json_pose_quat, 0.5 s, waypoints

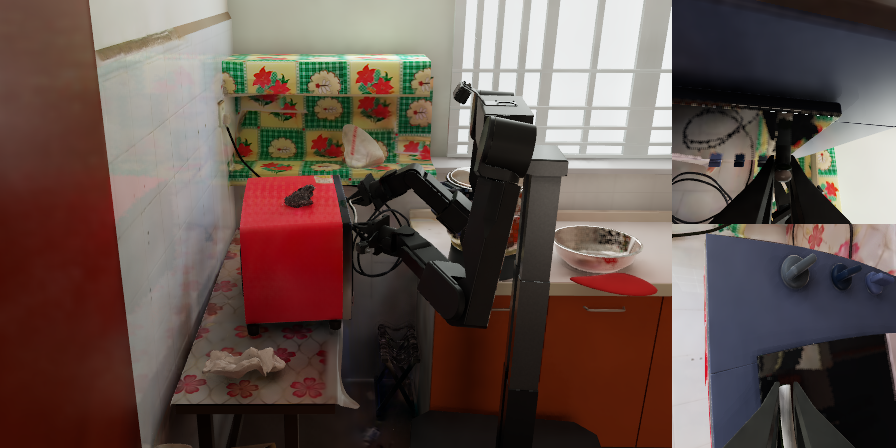R 405 -288 293, 83 -33 -46, -48 2 -88, 10. L 364 -68 285, 85 -52 3, 2 10 99, 11. Camera 172 1714 949, 13 -93 -34, -99 -14 0
{"right": {"position": [0.405, -0.288, 0.293], "rotation": [0.256, -0.535, 0.665, -0.454], "gripper": 0.010}, "left": {"position": [0.364, -0.068, 0.285], "rotation": [0.643, 0.590, 0.368, 0.321], "gripper": 0.011}}

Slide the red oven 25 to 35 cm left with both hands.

{"right": {"position": [0.419, -0.267, 0.316], "rotation": [0.297, -0.532, 0.647, -0.458], "gripper": 0.000}, "left": {"position": [0.351, -0.072, 0.310], "rotation": [0.669, 0.575, 0.358, 0.305], "gripper": 0.000}}
